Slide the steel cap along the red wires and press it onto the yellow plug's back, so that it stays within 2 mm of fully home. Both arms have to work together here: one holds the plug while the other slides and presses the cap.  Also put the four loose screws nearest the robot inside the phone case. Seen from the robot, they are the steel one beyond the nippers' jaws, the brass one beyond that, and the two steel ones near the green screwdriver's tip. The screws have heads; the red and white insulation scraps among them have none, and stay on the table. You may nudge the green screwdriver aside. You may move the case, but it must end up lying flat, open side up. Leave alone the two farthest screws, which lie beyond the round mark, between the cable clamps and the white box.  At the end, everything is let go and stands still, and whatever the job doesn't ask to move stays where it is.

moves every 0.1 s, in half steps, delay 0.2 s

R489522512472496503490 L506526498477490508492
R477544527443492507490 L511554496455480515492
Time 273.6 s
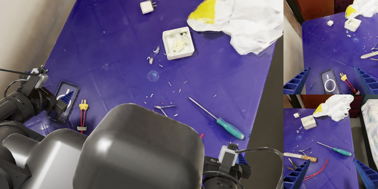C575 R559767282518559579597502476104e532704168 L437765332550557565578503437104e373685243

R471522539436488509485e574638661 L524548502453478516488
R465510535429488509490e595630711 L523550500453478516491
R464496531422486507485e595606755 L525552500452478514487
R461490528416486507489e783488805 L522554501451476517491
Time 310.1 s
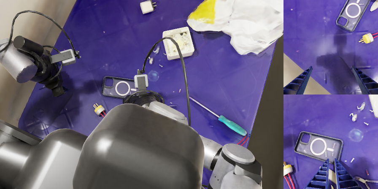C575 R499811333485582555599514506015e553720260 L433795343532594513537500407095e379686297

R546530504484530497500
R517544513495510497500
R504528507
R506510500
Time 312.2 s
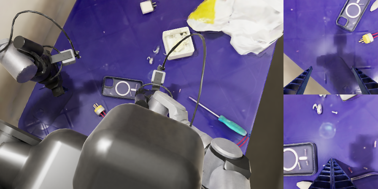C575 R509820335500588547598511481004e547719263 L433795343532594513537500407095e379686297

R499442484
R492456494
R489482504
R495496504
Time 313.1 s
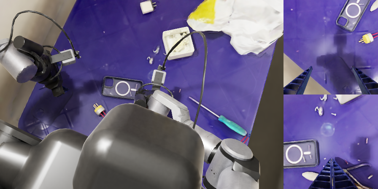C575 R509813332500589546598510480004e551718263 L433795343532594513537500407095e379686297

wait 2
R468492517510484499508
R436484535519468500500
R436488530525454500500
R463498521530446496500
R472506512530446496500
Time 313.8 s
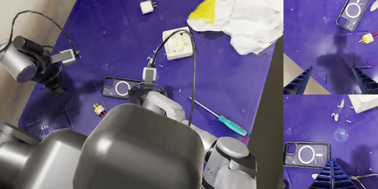C575 R499810339489581557599512503004e550718263 L433795343532594513537500407095e379686297

R468506511528446497500
R470528512520460497500
R474546515514476497500
R485534505506490498500
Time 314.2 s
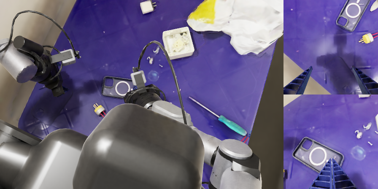C575 R492811342469570564592506538004e552719262 L433795343532594513537500407095e379686297

R506514500
R507502502
hold
hold
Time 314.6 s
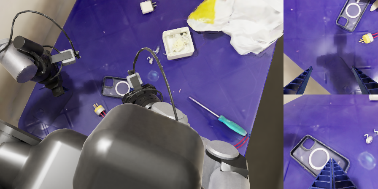C575 R489816343464567565589503545004e545720261 L433795343532594513537500407095e379686297

hold
R500500500500500500514
R500500500500500500512
R500502500500500500506
hold
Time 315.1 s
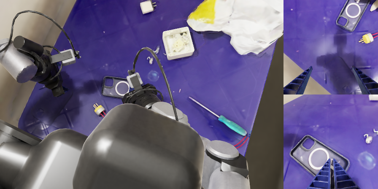C575 R489816343464567565589503545012e545720261 L433795343532594513537500407095e379686297

hold
hold
R510462492
R523424486
R549412471
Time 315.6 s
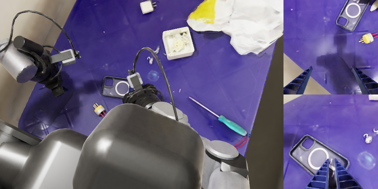C575 R490815343465567565589504545015e548719261 L433795343532594513537500407095e379686297

R566418452
R585424446
R581422445
R542454467e558472466
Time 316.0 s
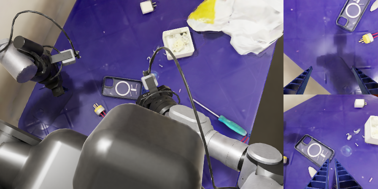C575 R504799336465568565589503545015e570713258 L433795343532594513537500407095e379686297

R507486489e512498485
R493498498
hold
hold
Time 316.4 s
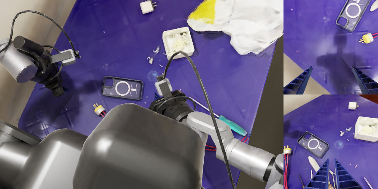C575 R512791330464567565589503545015e582707253 L433795343532594513537500407095e379686297

hold
hold
hold
hold
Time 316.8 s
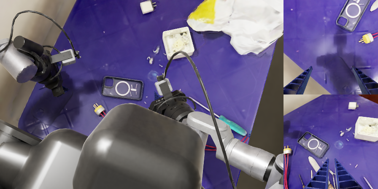C575 R512791330464567565589503545015e582707253 L433795343532594513537500407095e379686297

hold
hold
hold
hold
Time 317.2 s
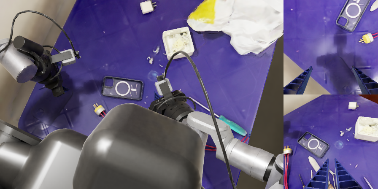C575 R512791330464567565589504545015e582707253 L433795343532594513537500407095e379686297

hold
hold
hold
hold
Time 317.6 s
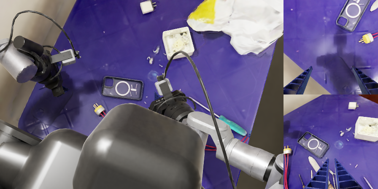C575 R512791330464567565589504545015e582707253 L433795343532594513537500407095e379686297

done
